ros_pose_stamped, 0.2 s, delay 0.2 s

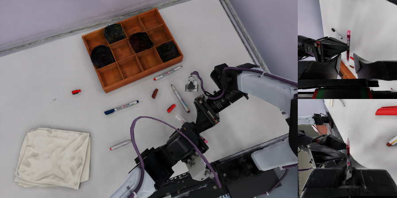R 176 -177 81, -20 85 -50, 32 -42 -85, 9. L 179 -152 92, 7 -72 -69, -33 63 -70, 42. Camera 152 4 755, 26 -9 -96, -34 -94 0
right_pose: {position: {x: 0.1757, y: -0.1773, z: 0.0808}, orientation: {x: -0.843, y: -0.191, z: 0.003, w: 0.502}}
right_gripper: {position: 0.0090}
left_pose: {position: {x: 0.1789, y: -0.1521, z: 0.0920}, orientation: {x: 0.169, y: -0.903, z: 0.395, w: 0.033}}
left_gripper: {position: 0.0420}

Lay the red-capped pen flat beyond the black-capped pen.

right_pose: {position: {x: 0.1710, y: -0.1865, z: 0.0839}, orientation: {x: -0.869, y: -0.123, z: 0.031, w: 0.478}}
right_gripper: {position: 0.0000}
left_pose: {position: {x: 0.1984, y: -0.1253, z: 0.1035}, orientation: {x: 0.189, y: -0.902, z: 0.387, w: 0.006}}
left_gripper: {position: 0.0427}
